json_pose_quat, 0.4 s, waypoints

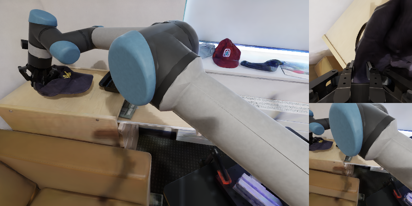R 764 632 85, 15 42 -89, 29 -88 -37, 21. Camera 59 418 476, 67 -35 -66, -42 -90 5
{"arm": {"position": [0.764, 0.632, 0.085], "rotation": [0.204, -0.965, -0.128, -0.104], "gripper": 0.021}}

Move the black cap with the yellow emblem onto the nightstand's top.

{"arm": {"position": [0.764, 0.631, 0.066], "rotation": [0.204, -0.965, -0.129, -0.104], "gripper": 0.000}}
